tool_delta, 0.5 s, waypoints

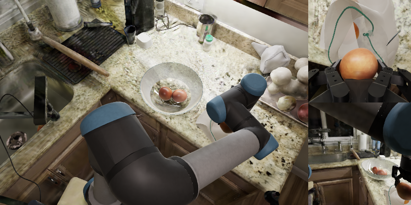R 305 882 421, -1 100 -1, 94 1 -34, 65. Camera 1010, 0 86 51, 100 0 0

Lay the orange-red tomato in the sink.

R593358469501498437499
